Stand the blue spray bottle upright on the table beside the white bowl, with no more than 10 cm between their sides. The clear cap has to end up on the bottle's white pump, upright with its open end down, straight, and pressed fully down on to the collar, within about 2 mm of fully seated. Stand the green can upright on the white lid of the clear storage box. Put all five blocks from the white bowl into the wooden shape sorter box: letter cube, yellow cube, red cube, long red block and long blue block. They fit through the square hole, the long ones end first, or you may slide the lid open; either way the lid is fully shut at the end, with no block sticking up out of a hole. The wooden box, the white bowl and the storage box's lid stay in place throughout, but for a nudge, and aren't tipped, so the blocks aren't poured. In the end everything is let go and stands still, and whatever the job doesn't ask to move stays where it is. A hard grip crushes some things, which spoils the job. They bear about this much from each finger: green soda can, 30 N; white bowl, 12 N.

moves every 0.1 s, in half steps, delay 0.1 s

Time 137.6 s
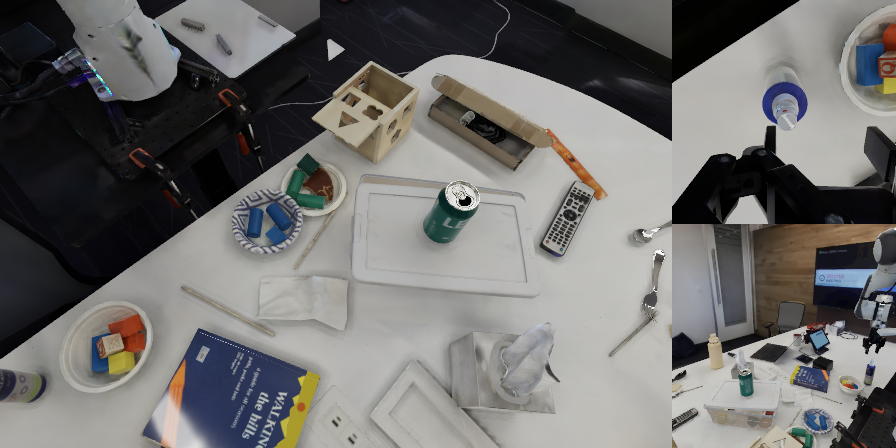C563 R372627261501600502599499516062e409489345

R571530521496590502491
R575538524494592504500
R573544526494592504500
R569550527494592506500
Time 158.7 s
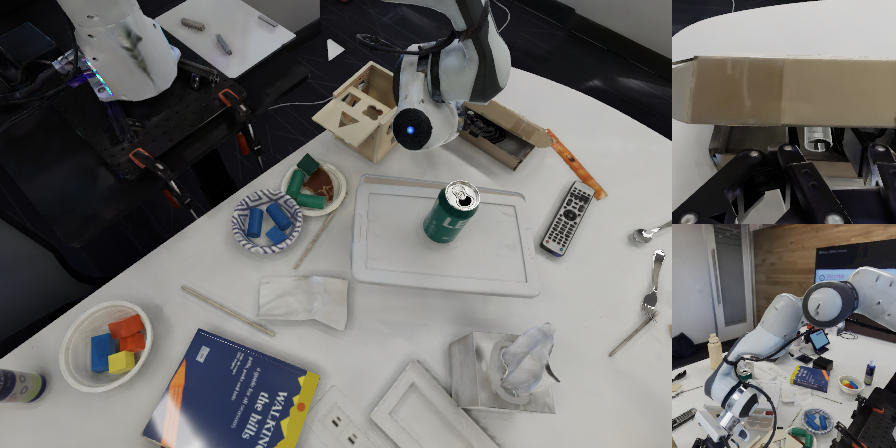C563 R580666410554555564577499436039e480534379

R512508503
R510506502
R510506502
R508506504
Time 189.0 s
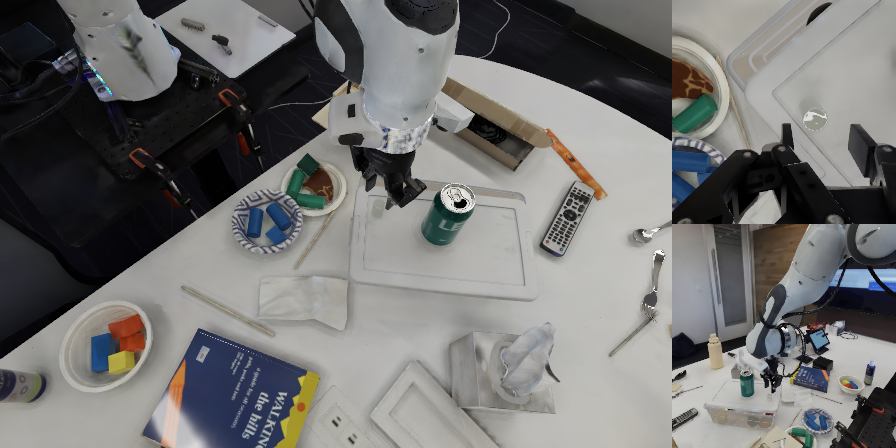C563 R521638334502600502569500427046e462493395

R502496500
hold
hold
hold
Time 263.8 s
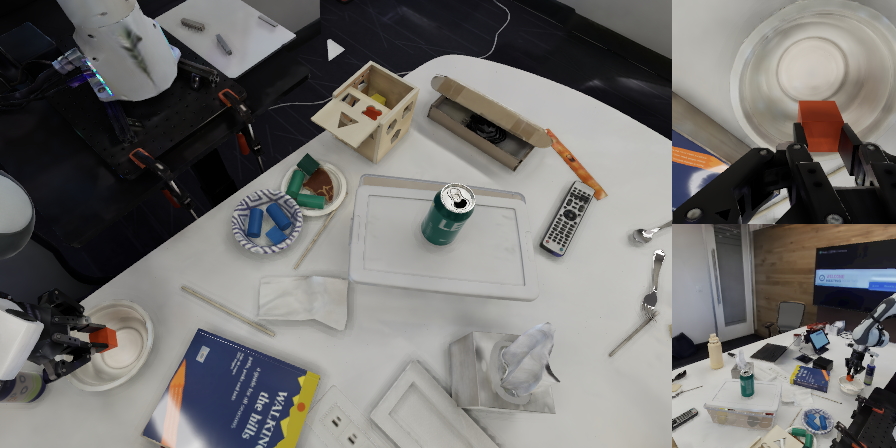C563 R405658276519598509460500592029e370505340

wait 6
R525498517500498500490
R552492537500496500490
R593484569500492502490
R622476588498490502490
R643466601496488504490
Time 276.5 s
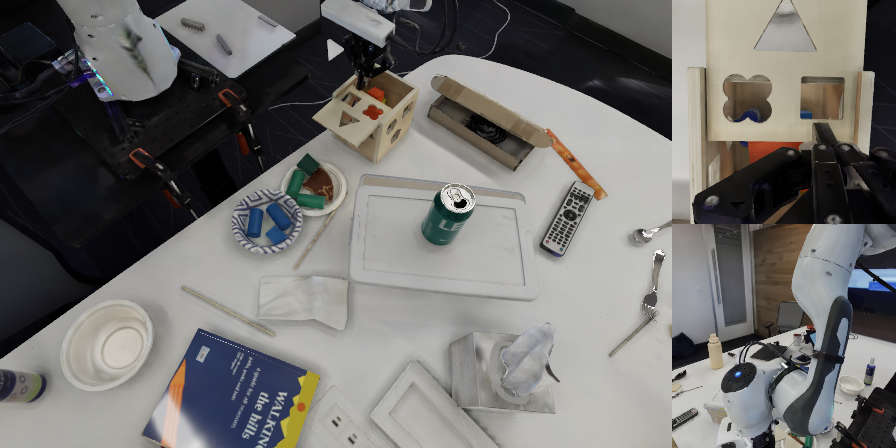C563 R514646407484597481422499563000e458489395

R481510475481504515500
R493522486488504509500
R492532494492504506500
R488536495494504506500
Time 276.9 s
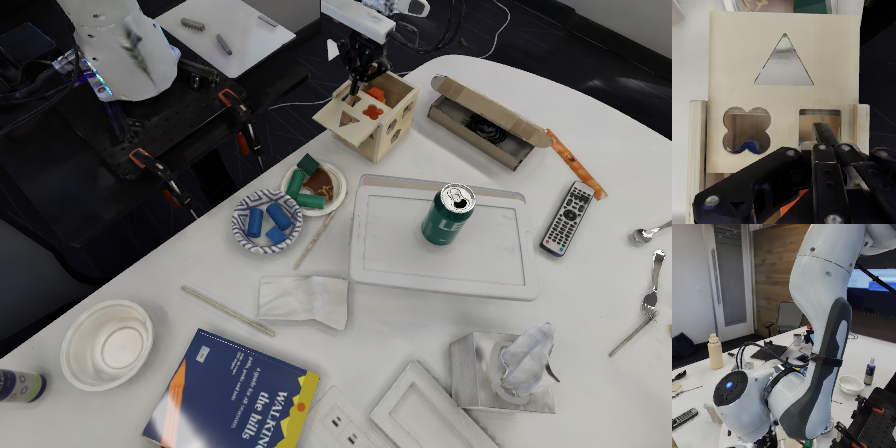C563 R511646404478594473422499563000e459489397

R490528500494504504500
R494518502496502504500
R498510502
R500506502
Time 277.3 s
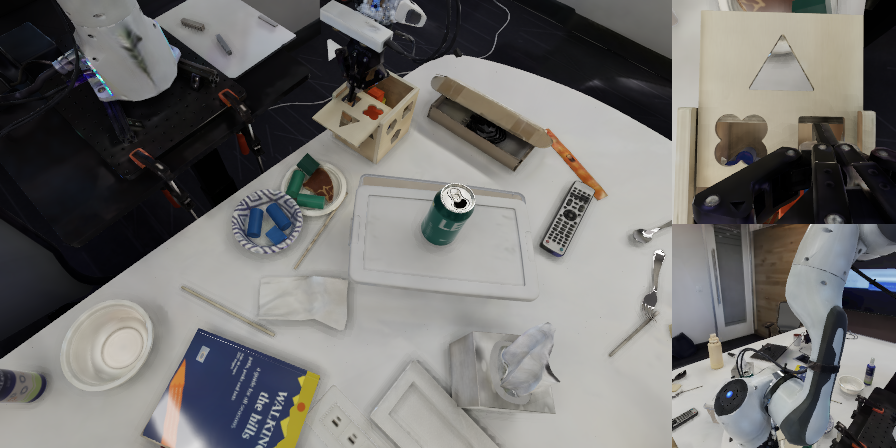C563 R510650403476593472423499563000e461492397

R498504502
R498504502
R496504502
R496502500
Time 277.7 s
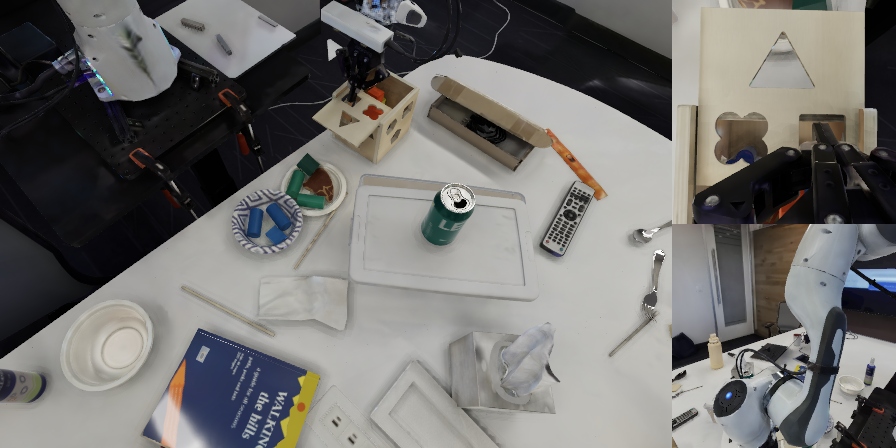C563 R510650403476593472423499563000e462492397

hold
hold
hold
hold
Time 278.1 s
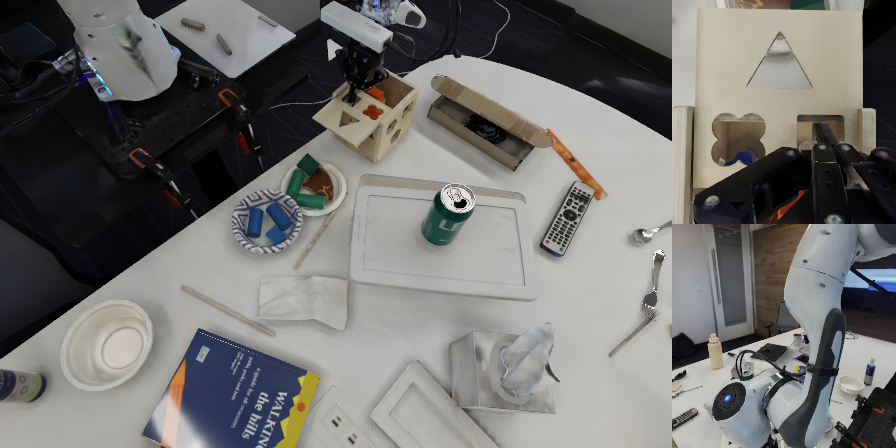C563 R509651403475593471423499564000e462493397

hold
hold
R508502508515500487500
R515506517529500475500
R521508523542500464500
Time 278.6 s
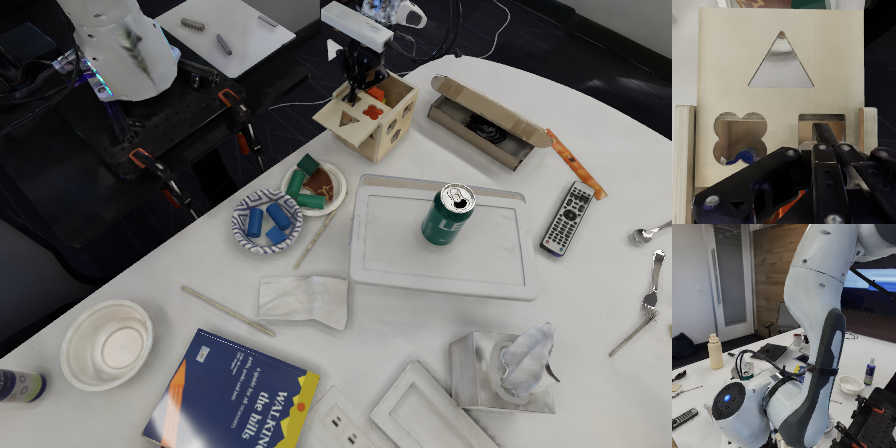C563 R511651404477594473423500564000e462493397

R515506521550500460500
R513498523544498466500
R513492527535496472500
R522486537521496481500
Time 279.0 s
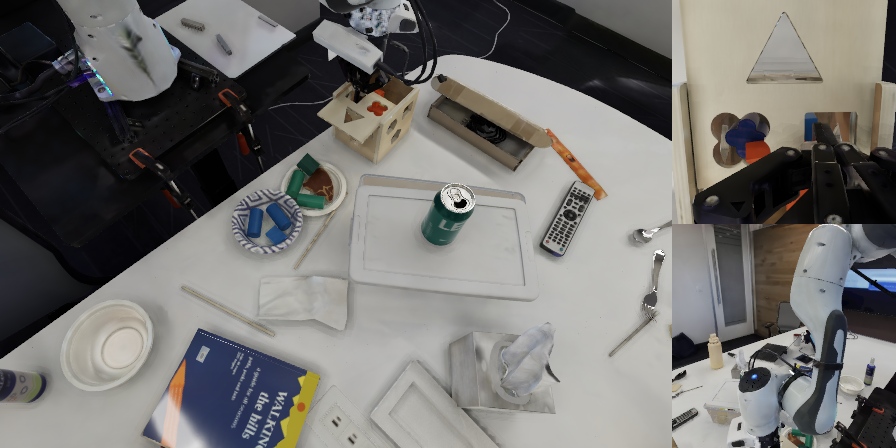C563 R514654407492599492424499565000e461493391

R530484548515496487500
R535484554510496491500
R541488556508496492500
R542490552508498494500
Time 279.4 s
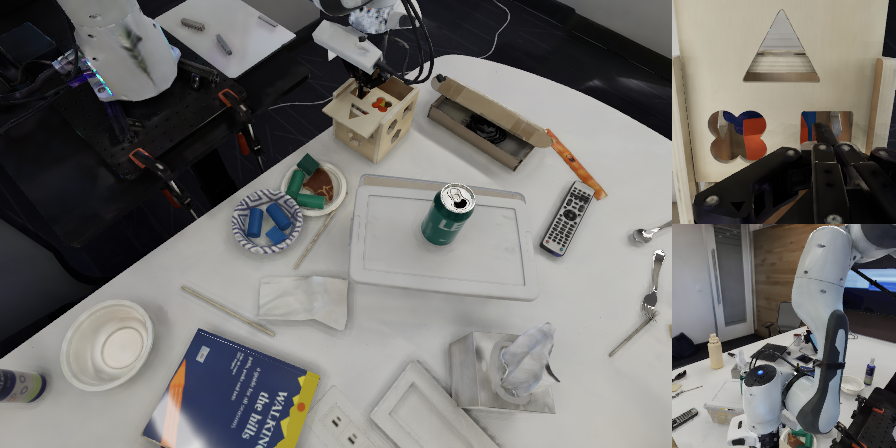C563 R517653411497600497423500564000e461493390

R540494548506500496500
R532496542506502498500
R528498537
R519498529
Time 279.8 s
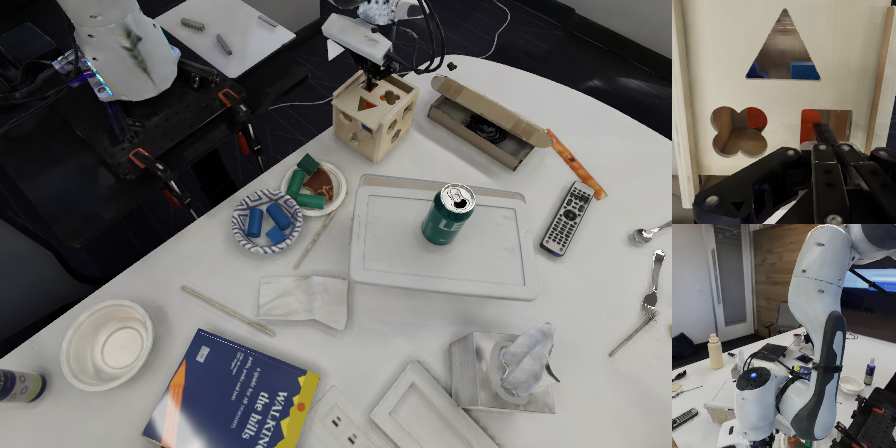C563 R522652416500600498422501563000e462494392

R513498521
R507498514
R505496512
R503496512
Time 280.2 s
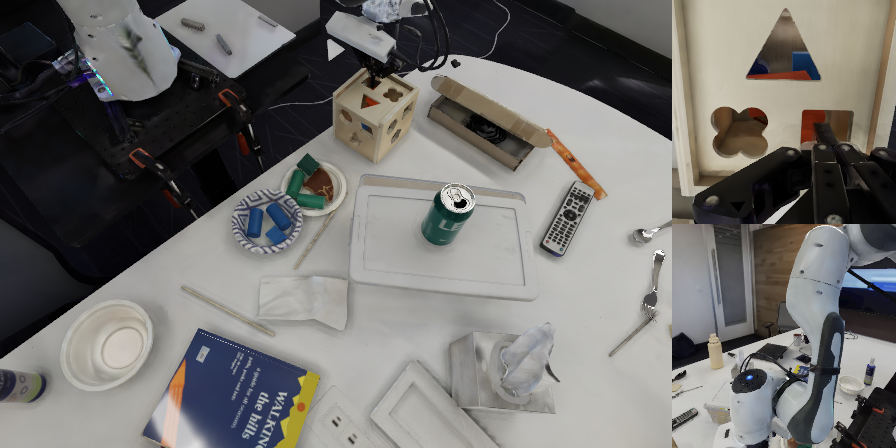C563 R523652418500600498422501563000e463494392

R503496512
R504496510
R502498506
hold
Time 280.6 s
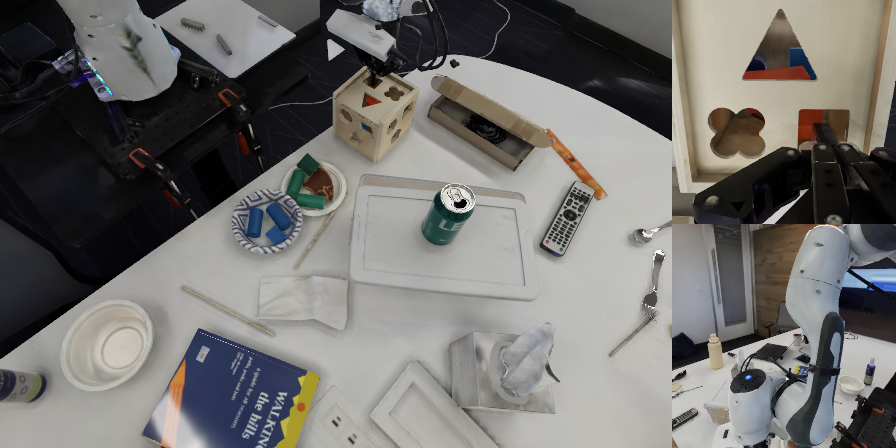C563 R524652419499600499423500564000e463494392

hold
hold
hold
hold
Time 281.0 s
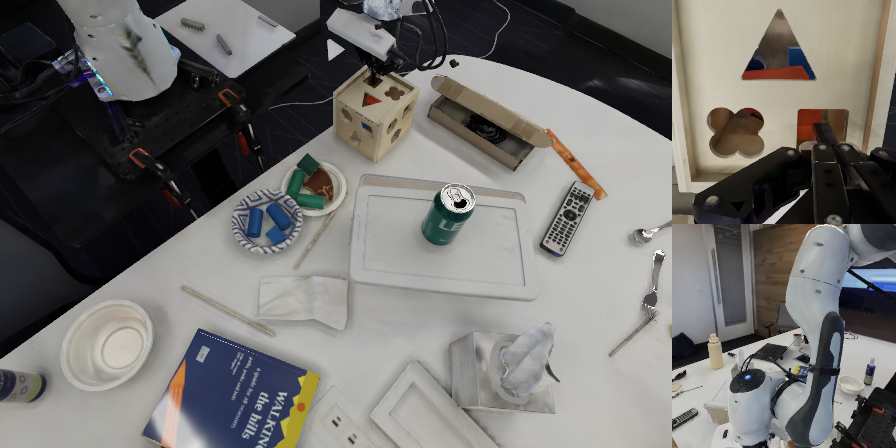C563 R524652420499600500424500564000e463494392

hold
hold
hold
hold
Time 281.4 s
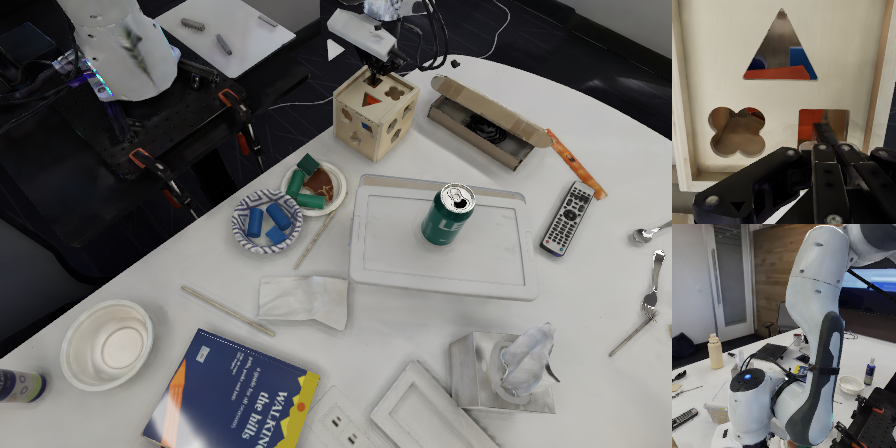C563 R524652420499600500423500564000e463494392

hold
R492484496
R484470491
R482442491500500500540
R481416489498500500540
R481384489496500500540
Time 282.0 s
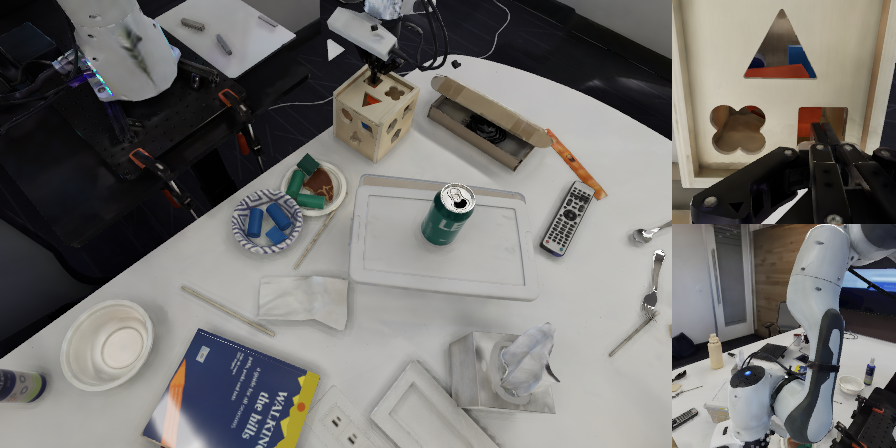C563 R524650420499600502423498564007e461493390

R477362487494500500540
R483368487494500500540
R487382485494498500540
R485422485494498500540
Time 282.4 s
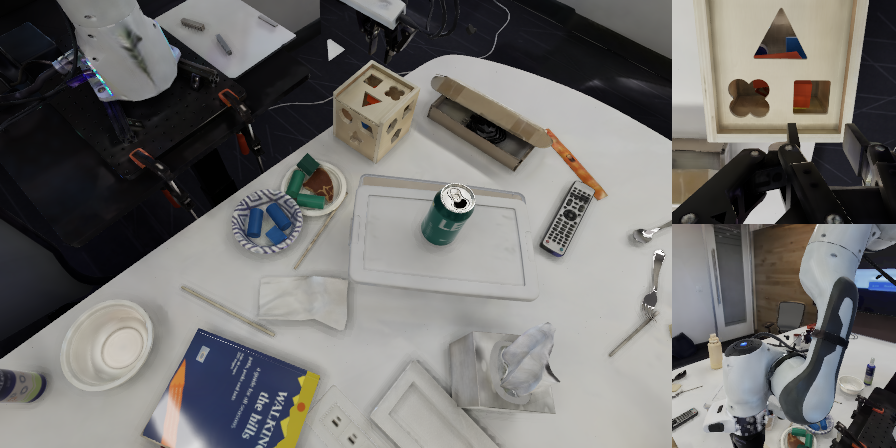C563 R525635420499600503423498564038e452485390

R483456485494500500540
R479482487494500502532
R481492489496500502524
R482494491496500502515
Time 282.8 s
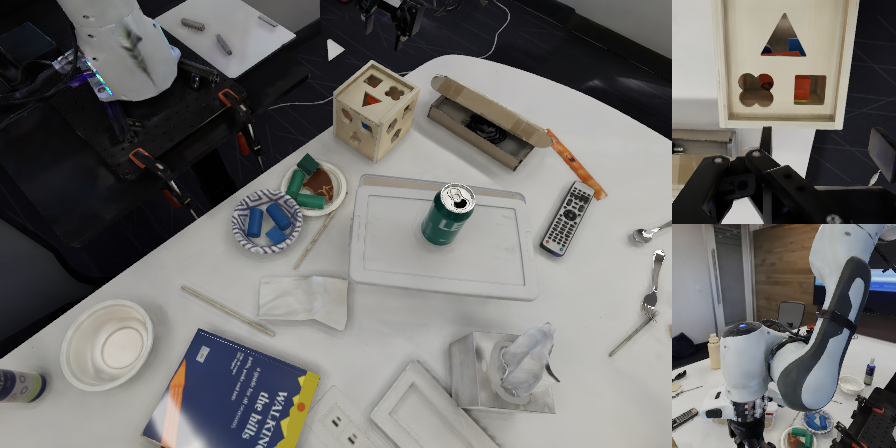C563 R525626420500600502423499564077e446480391

R486492491496500500506
R488490491
R492490494
R496492496
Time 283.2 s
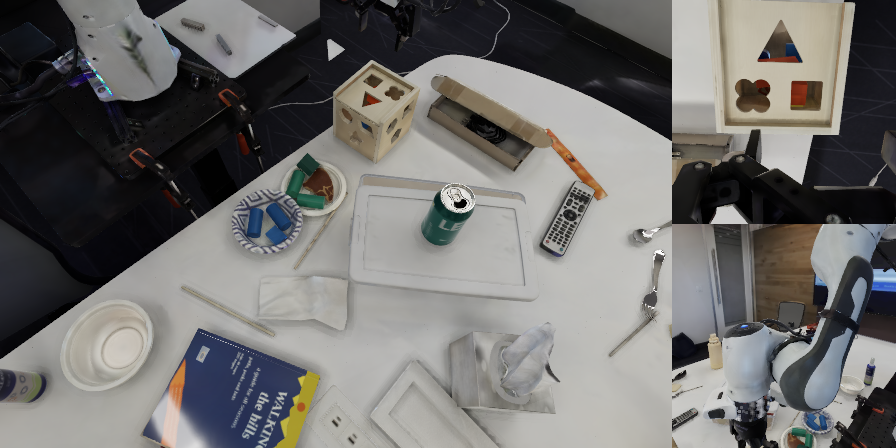C563 R523626419499600501423499563087e445479392

R498496498
hold
hold
R502502502
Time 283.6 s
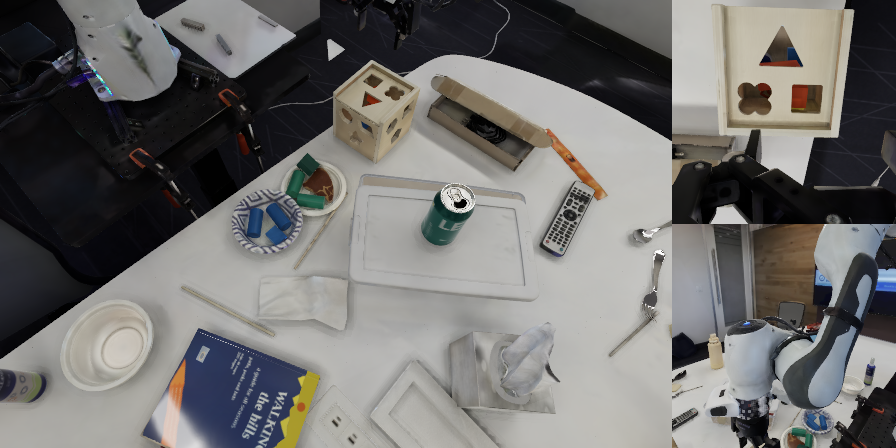C563 R523625418500600500423500563087e443478393

R502502502
R502502502
R502502502
R502502502
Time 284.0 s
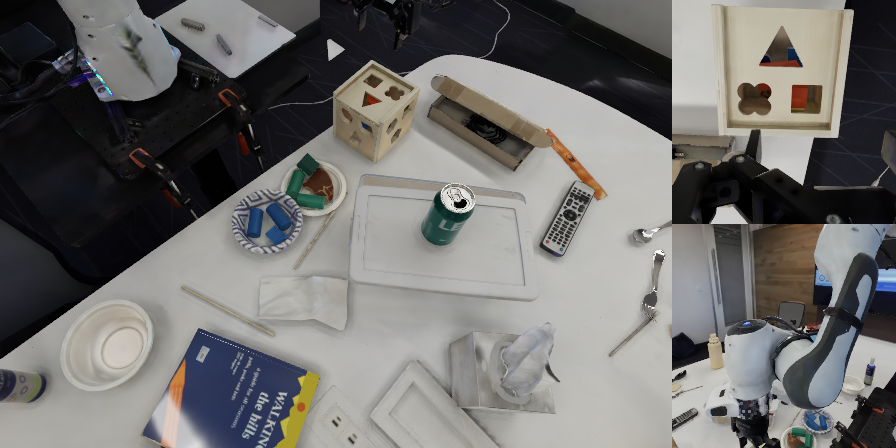C563 R523625418499600500423500563087e443478393

R502502502
R502502502
R502502502
R502502502
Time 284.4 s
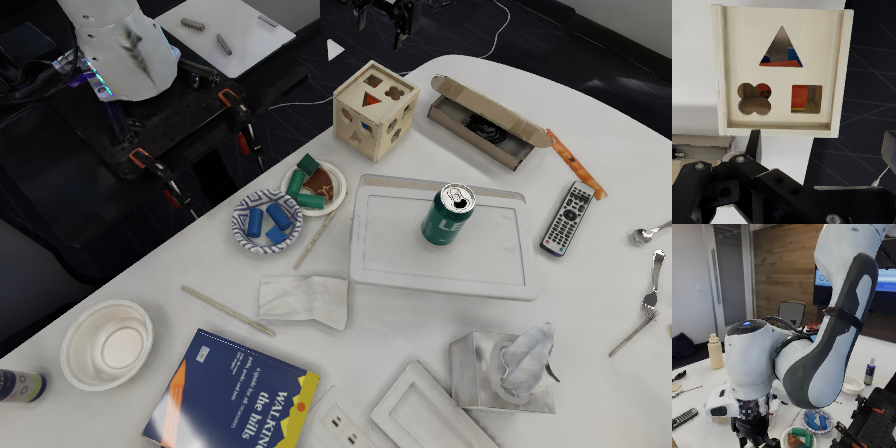C563 R523625418499600500423500563087e443478393

R502502502
R502502502
R502502502
R502502502
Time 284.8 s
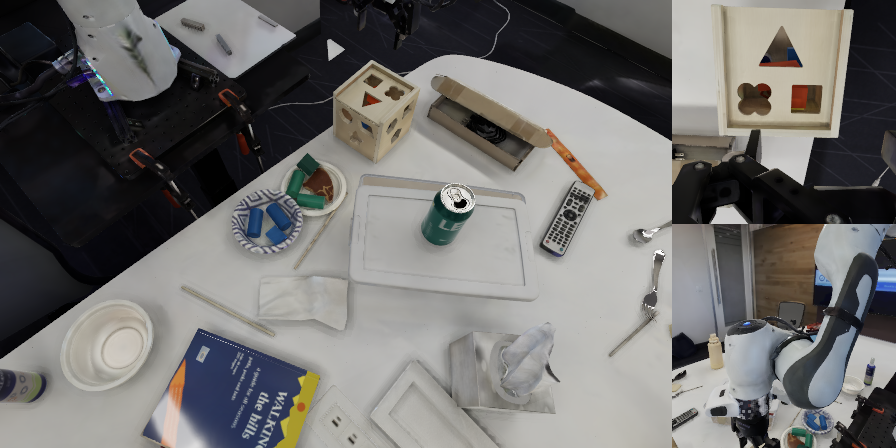C563 R523625418499600500423500564087e443478393

R502502502
R502502502
done
